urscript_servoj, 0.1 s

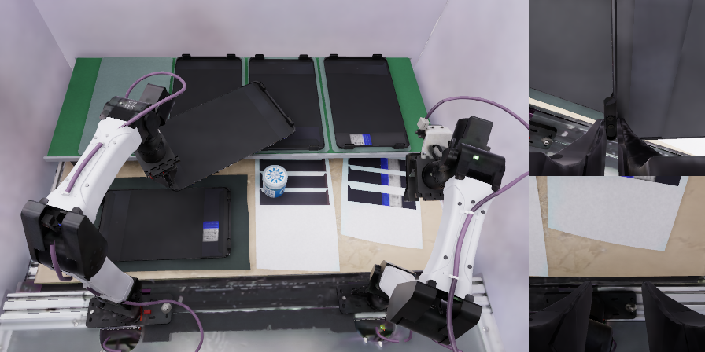R joints -26 61 74 -79 -11 -23, 179 -370 223, 43 -1 -90, -2 -100 0, 41. L joints -19 91 88 -79 -5 -47, 267 204 180, 16 4 -99, 47 -88 4, 10. Camera -180 19 963, 49 -6 -87, -6 -100 3
servoj([-0.4591, 1.0646, 1.2838, -1.3735, -0.1891, -0.3931]) # right
rq_move(140) # right
servoj([-0.3307, 1.5831, 1.5356, -1.3741, -0.0903, -0.8207]) # left
rq_move(227) # left

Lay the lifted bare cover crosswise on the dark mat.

servoj([-0.3265, 1.0350, 1.2881, -1.3992, -0.1070, -0.2055]) # right
rq_move(141) # right
servoj([-0.4828, 1.4769, 1.4501, -1.3630, -0.0117, -0.5990]) # left
rq_move(255) # left
